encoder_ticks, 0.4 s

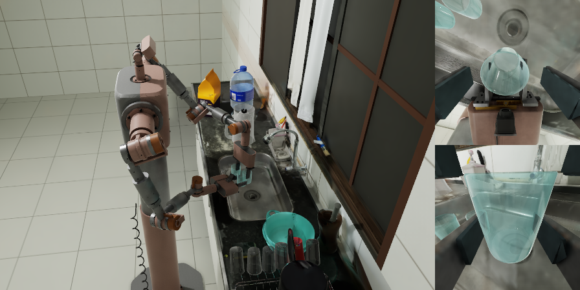R joints 107 -89 -146 -70 -74 25 95, 464 10 125, 88 44 -17, 44 -90 -1, 52. L joints -130 -108 153 -62 -29 96 -91, 470 10 179, -3 -1 -100, 45 -89 0, 78. Camera 111 -1550 1445, 12 82 -56, 99 -14 0
3267,1036,381,1251,1204,2337,3124,52,573,819,3784,1346,1714,3135,1017,78

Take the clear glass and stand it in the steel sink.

3264,1037,383,1250,1207,2337,3124,46,576,819,3783,1354,1715,3128,1018,77
